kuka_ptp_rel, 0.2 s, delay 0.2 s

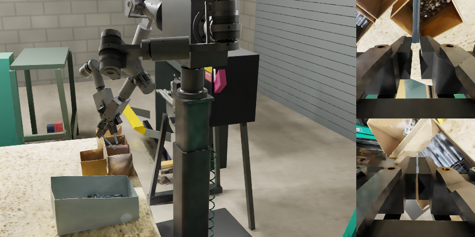R joints 99 -73 -89 -97 60 95 -11, 359 -211 155, -10 57 -82, 58 -63 -51, 2. L joints 0 94 35 -103 -31 55 67, 448 -63 213, 39 -40 -83, 72 69 0, 8. Torso joints 212. Base. Camera 759 1609 889, -35 -87 -34, -93 37 0

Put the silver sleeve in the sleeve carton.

R: PTP_REL {A1 -0.31, A2 -0.25, A3 -0.39, A4 1.55, A5 -0.32, A6 -1.32, A7 -1.29}
R: GRIP(0.0)
L: GRIP(0.0)
